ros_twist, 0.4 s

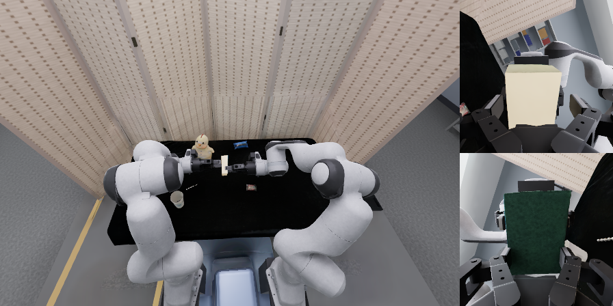R 463 35 248, -6 100 0, 39 2 -92, 56. L 489 76 265, 3 -100 3, -40 2 91, 85. Camera -120 33 1109, 63 -1 -78, -1 -100 1

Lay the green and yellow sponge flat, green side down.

right_twist: {linear: {x: 0.000, y: 0.000, z: 0.000}, angular: {x: 0.00, y: 0.00, z: 0.00}}
right_gripper: {position: 0.016}
left_twist: {linear: {x: 0.003, y: -0.024, z: -0.001}, angular: {x: 0.01, y: -0.01, z: 0.00}}
left_gripper: {position: 0.085}
